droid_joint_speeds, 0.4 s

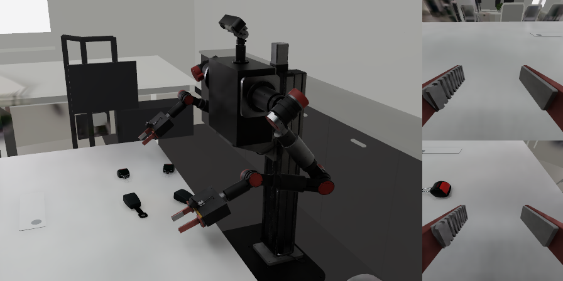R joints 67 -70 -71 -136 26 63 2, 365 -402 95, 80 -1 -60, -1 -100 0, 70. L joints -51 -89 107 -140 28 35 -19, 442 397 86, 93 -1 -38, -1 -100 0, 70. Torso joints 485. Base. Camera 833 1663 855, -35 -87 -34, -93 37 0

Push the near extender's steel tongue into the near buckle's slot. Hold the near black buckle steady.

[-0.15, 0.26, -0.01, 0.04, 0.37, -0.23, -0.15, 0.00, 0.06, 0.22, 0.23, -0.17, -0.05, 0.18, 0.12, 0.00, 0.000, 0.000, 0.000, 0.000]
